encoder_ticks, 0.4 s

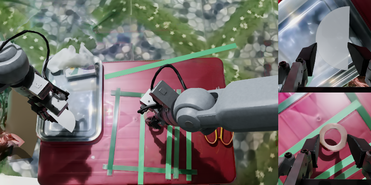R joints 24 50 -99 111 97 -24 25, 382 -64 62, 24 29 -93, 77 -64 0, 43. L joints 5 -37 51 -91 3 -4 72, 391 216 60, -17 -23 -96, -81 59 0, 51. Camera 96 -20 1033, 35 -1 -94, -2 -100 0
2324,2620,917,3312,3154,1772,2335,43,2102,1632,2630,1009,2088,1998,2864,51

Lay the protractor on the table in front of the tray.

2325,2709,938,3261,3221,1773,2357,0,2119,1665,2648,907,2114,2021,2854,45
